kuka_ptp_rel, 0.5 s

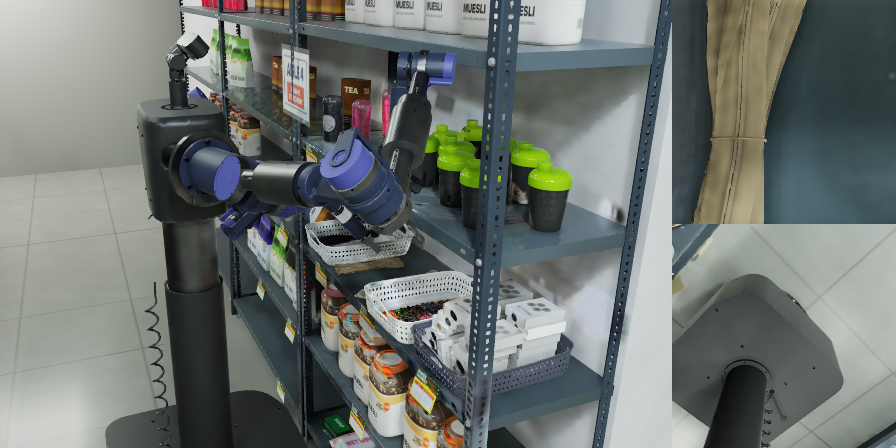R joints 65 9 -24 -110 119 122 97, 281 -543 427, -2 2 -100, -70 -72 -1, 90. L joints 55 95 -38 -92 13 100 -61, 532 106 100, 66 1 -75, -3 -100 -4, 90. Camera -294 -1656 876, 35 87 -34, 93 -37 0

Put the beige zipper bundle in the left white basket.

L: PTP_REL {A1 -0.95, A2 0.04, A3 -1.29, A4 2.82, A5 -2.70, A6 -0.30, A7 1.43}
L: GRIP(60.4)
